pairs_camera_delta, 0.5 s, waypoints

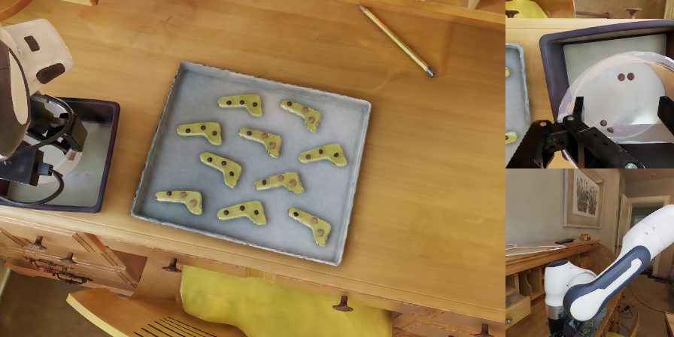R -280 -28 819, 2 37 93, -98 -17 9, 71. Camera 843, 0 -36 -93

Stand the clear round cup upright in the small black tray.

position x=-2 y=-8 z=+5 rotation rx=-0.5 ry=-0.1 rz=+0.8 grip=+1
